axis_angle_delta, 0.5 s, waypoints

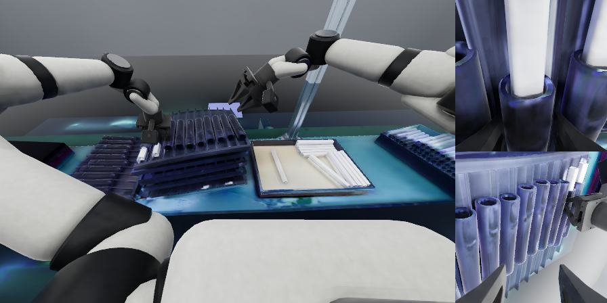R 477 35 372, -5 71 -70, -19 68 71, 39. L 485 325 226, 4 20 -98, -17 97 19, 35. Base. Camera 62 59 597, 69 0 -72, 0 -100 0

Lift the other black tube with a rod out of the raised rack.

right position: 0.0 0.0 0.0; gripper: 4.0
left position: 0.0 0.0 0.2; rotation: -0.86 -0.30 -0.42 0.2; gripper: 1.7
base: 0.0 0.0 0.0
